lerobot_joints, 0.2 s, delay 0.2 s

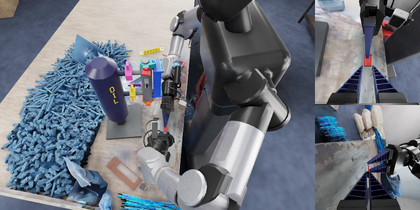R joints -30 -46 77 -101 20 -11 -118, 215 76 56, 7 94 -35, 30 31 90, 6. L joints -53 67 -86 -94 -39 -45 5, 221 111 52, -28 -75 -60, -95 14 27, 28. Camera 278 469 887, -3 -53 -85, -100 5 0
{"right_j1.pos": -29.9, "right_j2.pos": -46.1, "right_j3.pos": 76.5, "right_j4.pos": -100.8, "right_j5.pos": 19.9, "right_j6.pos": -10.8, "right_j7.pos": -117.9, "right_grip.pos": 6, "left_j1.pos": -53.3, "left_j2.pos": 67.1, "left_j3.pos": -86.0, "left_j4.pos": -93.6, "left_j5.pos": -38.9, "left_j6.pos": -45.1, "left_j7.pos": 4.8, "left_grip.pos": 27}

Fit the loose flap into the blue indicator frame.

{"right_j1.pos": -26.8, "right_j2.pos": -46.9, "right_j3.pos": 74.5, "right_j4.pos": -98.4, "right_j5.pos": 18.3, "right_j6.pos": -15.2, "right_j7.pos": -117.9, "right_grip.pos": 0, "left_j1.pos": -53.7, "left_j2.pos": 70.3, "left_j3.pos": -85.0, "left_j4.pos": -94.1, "left_j5.pos": -37.8, "left_j6.pos": -47.8, "left_j7.pos": 5.3, "left_grip.pos": 31}
